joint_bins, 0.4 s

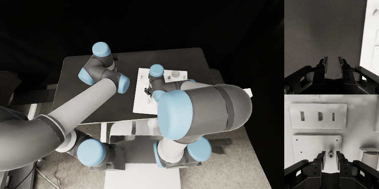R joints -174 -83 136 -142 -90 14, 373 -77 48, 0 0 -100, -14 -99 0, 23. L joints -209 -97 125 -122 -88 -23, 429 179 181, 9 -1 -100, -9 -100 0, 23. Camera -96 3 949, 47 0 -88, -4 -100 -2

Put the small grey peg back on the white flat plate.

128 128 128 128 128 128 61 128 128 128 128 128 128 68
